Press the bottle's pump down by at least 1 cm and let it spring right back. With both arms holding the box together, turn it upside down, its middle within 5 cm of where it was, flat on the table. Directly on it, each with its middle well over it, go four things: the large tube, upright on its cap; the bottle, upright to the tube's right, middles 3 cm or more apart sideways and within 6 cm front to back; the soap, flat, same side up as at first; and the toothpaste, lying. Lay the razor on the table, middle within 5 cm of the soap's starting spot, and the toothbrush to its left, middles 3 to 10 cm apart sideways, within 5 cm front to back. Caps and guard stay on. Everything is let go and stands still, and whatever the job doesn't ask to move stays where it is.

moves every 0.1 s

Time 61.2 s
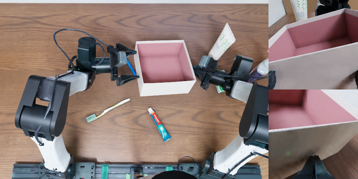C571 R553700345417529548545486588002 L504690342598518512511507401094

R469461483509481513500 L517499486498508498500
R470461484510482513500 L517500486499508499500
R470460485511482513500 L517500487499508499500
R470461484509482513500 L517500487499508499500
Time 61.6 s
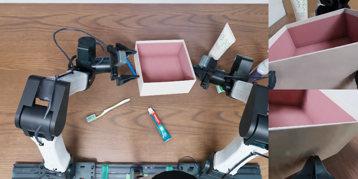C571 R553700345417528548545485588002 L504690342598518512511506401094

R470463482508482513500 L517500486499508499500
R470463482508482513500 L518500486500508499500
R470448479506482514500 L517489482490508497500
R471434475505481516500 L516479479480508495500
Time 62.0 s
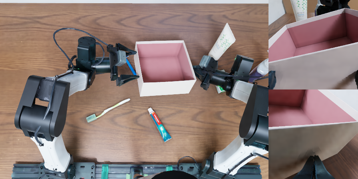C571 R553699344417529547546490588002 L504689341598518511511501401094

R470425476506481517500 L517472478472508494500
R470421479509481517500 L518472480468507494500
R470428478508481518500 L519478479464507496500
R470433478508482518500 L521485477461508497500
